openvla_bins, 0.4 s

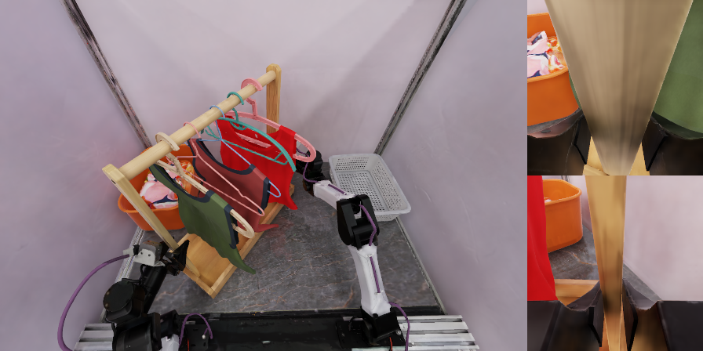R 37 -77 940, -84 -46 29, 54 -64 54, 17. L -257 198 638, 22 -75 62, 97 16 -15, 46. Camera 848, -2 -66 -75

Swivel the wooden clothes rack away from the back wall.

107 122 135 128 124 124 2 121 128 128 128 124 124 107
